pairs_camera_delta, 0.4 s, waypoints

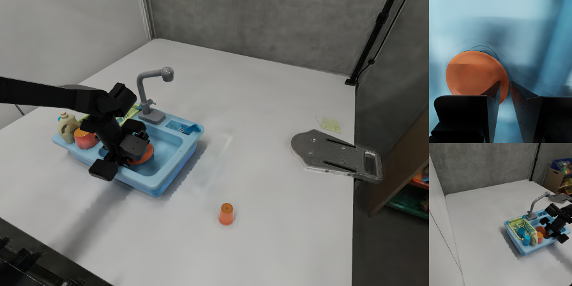R -254 55 670, 4 59 80, -33 77 -55, 14. Camera 576, 1 -70 -71

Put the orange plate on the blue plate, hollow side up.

position x=+2 y=-18 z=-25 rotation rx=+0.0 ry=+0.0 rz=-0.4 grip=+2
